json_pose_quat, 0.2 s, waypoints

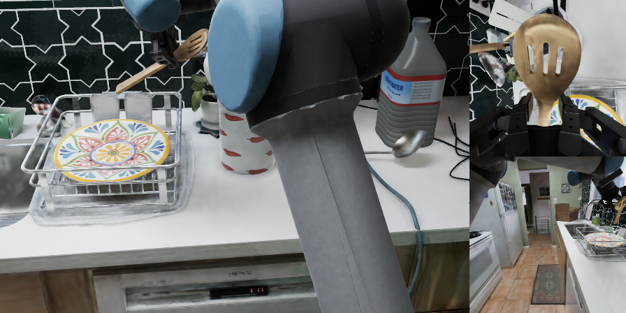R 543 608 314, 55 -7 -83, -82 -25 -52, 34. Camera -444 169 694, 83 25 -50, 29 -96 0
{"arm": {"position": [0.543, 0.608, 0.314], "rotation": [0.148, -0.750, 0.596, -0.246], "gripper": 0.034}}

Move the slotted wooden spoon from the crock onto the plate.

{"arm": {"position": [0.525, 0.680, 0.187], "rotation": [0.260, -0.619, 0.740, -0.038], "gripper": 0.000}}
